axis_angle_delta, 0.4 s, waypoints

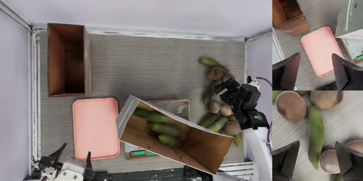R 442 -367 100, 49 -38 -79, -60 -80 1, 73. L 283 290 381, 71 -29 -64, -38 -93 0, 65. Camera 455 204 852, -1 -17 -99, 0 -99 17

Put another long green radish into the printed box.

right position: 0.1 -0.5 0.1; rotation: -0.35 -0.39 -0.85 1.3; gripper: 7.3
left position: 0.0 0.0 0.0; rotation: -0.55 0.76 -0.34 0.1; gripper: 6.5
